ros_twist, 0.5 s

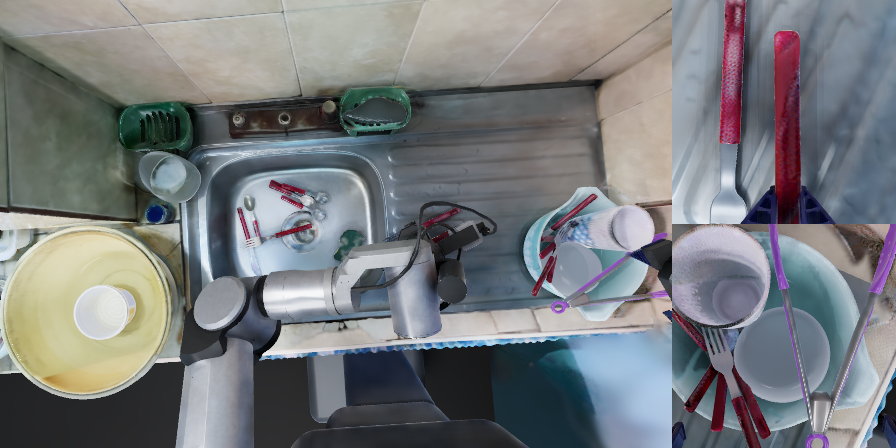R 230 -415 353, 14 -31 -94, -91 -42 0, 102. L 305 -120 156, 16 -37 -91, -92 -39 0, 13. Camera 331 70 871, 5 0 -100, -7 -100 0

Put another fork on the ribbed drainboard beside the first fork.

right_twist: {linear: {x: 0.000, y: 0.000, z: 0.000}, angular: {x: 0.00, y: 0.00, z: 0.00}}
right_gripper: {position: 0.103}
left_twist: {linear: {x: -0.009, y: -0.042, z: -0.036}, angular: {x: 0.00, y: 0.00, z: -0.02}}
left_gripper: {position: 0.000}
